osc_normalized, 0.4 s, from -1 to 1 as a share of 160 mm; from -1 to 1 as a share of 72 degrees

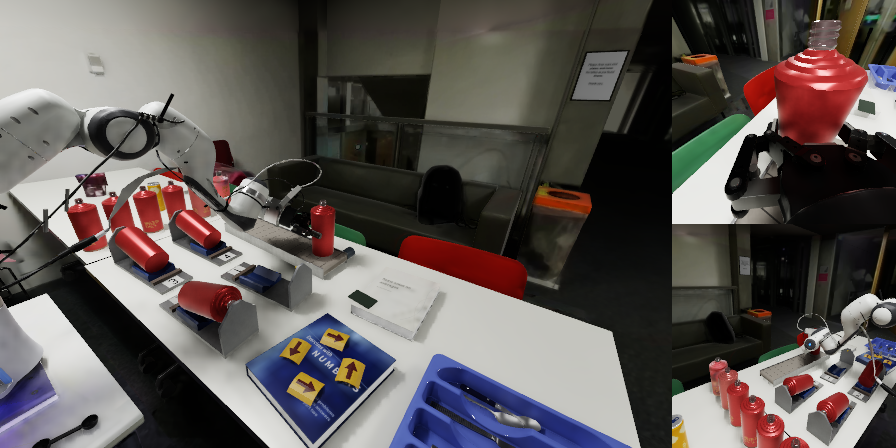R 807 -189 123, 47 -82 -33, -87 -49 1, 87. Camera 107 -782 570, 72 56 -41, 62 -79 2

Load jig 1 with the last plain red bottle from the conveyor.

[0.009, -0.020, 0.003, 0.000, 0.000, 0.000, -1.00]
